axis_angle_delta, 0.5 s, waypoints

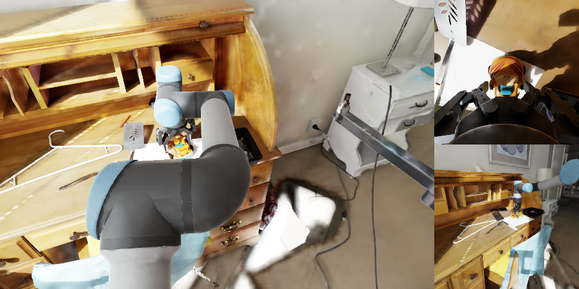R 844 -210 48, 0 0 -100, 11 -99 0, 85. Camera 126 -7 759, 64 -32 -70, -44 -90 1

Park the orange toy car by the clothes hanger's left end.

position: -0.2 -0.2 -0.5; rotation: -0.06 0.09 0.99 0.1; gripper: 4.4
